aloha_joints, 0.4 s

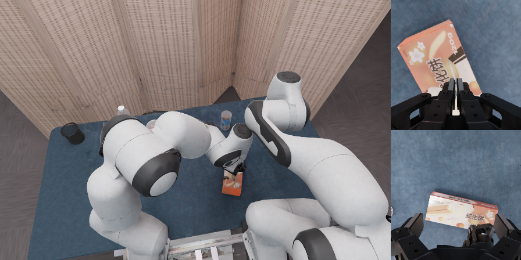R joints -1 -40 0 -155 -1 113 44, 326 -259 304, -2 -1 -100, -100 0 2, 85. L joints -25 9 -28 -142 10 149 110, 281 -137 109, 1 1 -100, 59 80 2, 3. Camera -165 37 1127, 55 -2 -83, -5 -100 -2
[-0.442, 0.161, -0.487, -2.472, 0.180, 2.603, 1.912, 0.03, -0.020, -0.700, -0.006, -2.697, -0.013, 1.980, 0.771, 1.00]

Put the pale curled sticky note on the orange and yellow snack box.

[-0.473, 0.263, -0.460, -2.442, 0.255, 2.667, 1.825, 0.00, -0.020, -0.700, -0.006, -2.697, -0.013, 1.980, 0.771, 1.00]
